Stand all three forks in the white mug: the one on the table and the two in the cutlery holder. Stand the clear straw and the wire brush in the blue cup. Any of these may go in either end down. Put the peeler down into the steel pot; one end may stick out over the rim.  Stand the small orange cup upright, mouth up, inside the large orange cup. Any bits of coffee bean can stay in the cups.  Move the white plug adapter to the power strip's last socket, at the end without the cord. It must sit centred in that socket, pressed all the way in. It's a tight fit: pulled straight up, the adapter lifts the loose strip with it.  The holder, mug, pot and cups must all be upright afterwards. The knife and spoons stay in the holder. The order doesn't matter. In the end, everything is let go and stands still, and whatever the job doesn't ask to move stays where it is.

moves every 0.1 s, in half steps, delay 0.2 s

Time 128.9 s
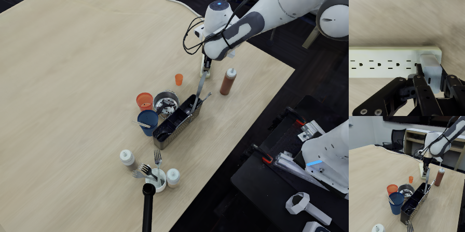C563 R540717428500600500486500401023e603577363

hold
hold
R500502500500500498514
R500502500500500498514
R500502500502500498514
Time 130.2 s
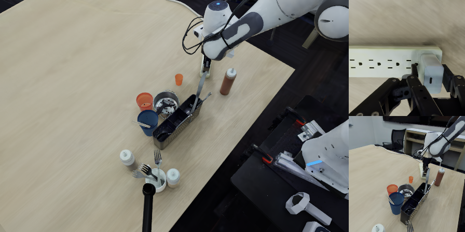C563 R540718428500600500486500401036e602577363

R502480498
R502458498
R499432496500492500500
R497410492500484500500
R485406478500462498500
R471408465502446500500
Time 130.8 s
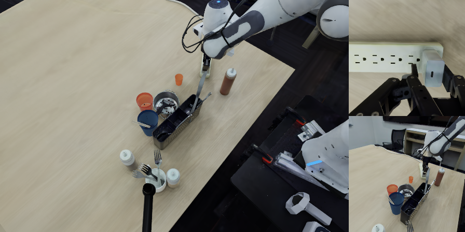C563 R539713429499600501488501401036e603575361

R460424455502432500500
R457438449500426500500
R457452451500420498500
R458458455502418500500
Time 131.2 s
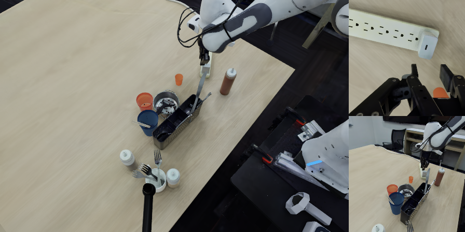C563 R533703426498600504513504401036e605571358

R456464459502418500500
R455466461502418500500
R449470464502420500500
R445472467502422500500
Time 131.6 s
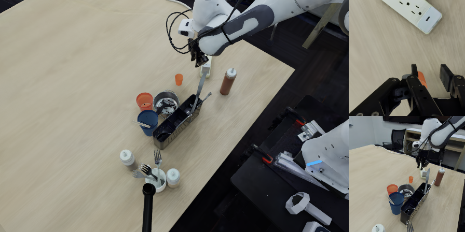C563 R525698419496600505551506414036e606569356

R446480471502430500500
R446490475500438500500
R458512483500448500500
R467534492498456500500
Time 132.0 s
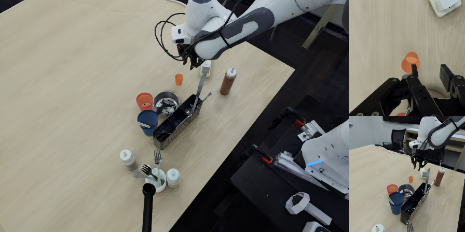C563 R516696413493600505581509442036e605569355

R478546501498470500500
R483552508498482502500
R483536512498490502500
R485518512498494502500
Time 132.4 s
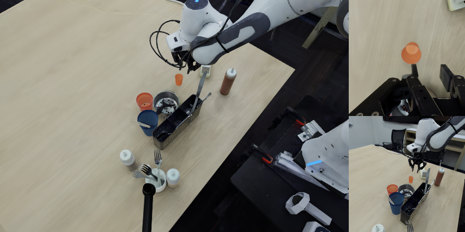C563 R514700410494600504589508456036e603571357

R483502512
R485494512
R485492510
R487494510
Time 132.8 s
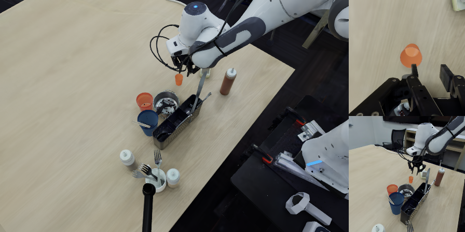C563 R513704410494600504590507458036e602574358

R491496507
R495500505
hold
hold
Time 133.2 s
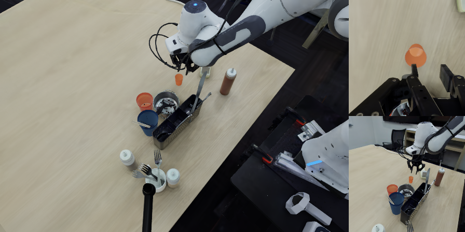C563 R512703412492600504591509459036e602574359

hold
R501498496
R504498498
R504498498
